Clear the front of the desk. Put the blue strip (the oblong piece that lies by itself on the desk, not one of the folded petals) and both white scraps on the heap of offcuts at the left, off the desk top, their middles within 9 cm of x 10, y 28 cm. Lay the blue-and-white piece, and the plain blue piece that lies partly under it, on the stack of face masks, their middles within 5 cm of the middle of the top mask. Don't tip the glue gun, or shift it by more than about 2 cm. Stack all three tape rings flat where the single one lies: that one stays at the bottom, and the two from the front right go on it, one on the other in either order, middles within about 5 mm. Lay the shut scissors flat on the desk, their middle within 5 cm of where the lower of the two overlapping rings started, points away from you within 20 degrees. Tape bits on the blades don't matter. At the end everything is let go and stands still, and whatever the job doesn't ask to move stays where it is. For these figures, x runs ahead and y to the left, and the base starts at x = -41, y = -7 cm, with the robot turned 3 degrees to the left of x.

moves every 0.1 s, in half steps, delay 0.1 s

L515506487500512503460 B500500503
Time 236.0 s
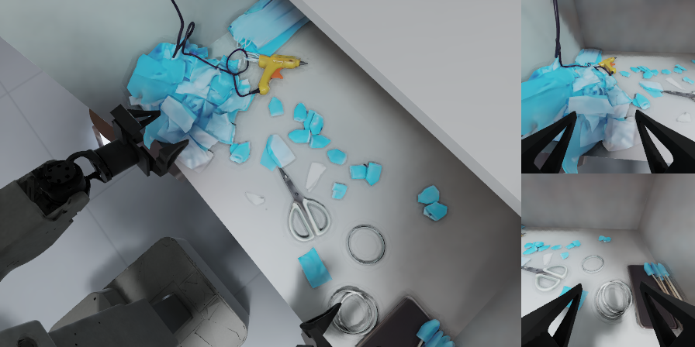C576 R542635216570536562567497426089e420624114 L454637310567538564569501427089e343624198 E500555

L533514470500526508460
L542518460500534511463
L544518464502536513484
L546518461502538513500
L546518461502538513500
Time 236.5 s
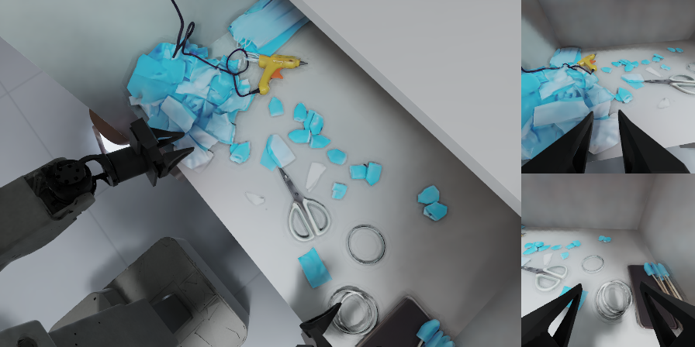C576 R542635216570536562567497426089e420624114 L463640302578543547550504413037e338624208 E500555

L545518463503538514500
L545518465503538514500
L545518465502538513500
L544516467502536513500
L545518465503536514500
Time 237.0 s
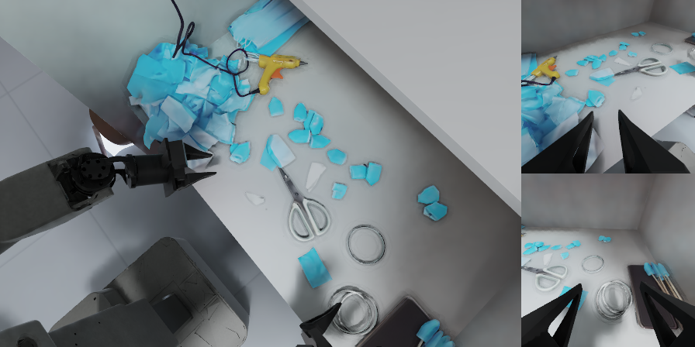C576 R542635216570536562567497426089e420624114 L476645291584550519517509402037e335625228 E500555

L545516465503536511500
L526508486502522507500
L521508492503518506500
L522512482503520508500
L523518475502522510500
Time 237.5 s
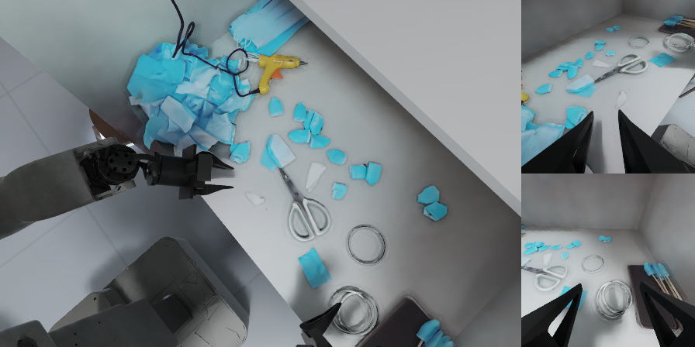C576 R542635216570536562567497426089e420624114 L485646285584555502495511401037e338625243 E500555

L517506491500514506500
L514502497502510504500
L510508493502510504500
L508510488500512506500
L509508490500510506500
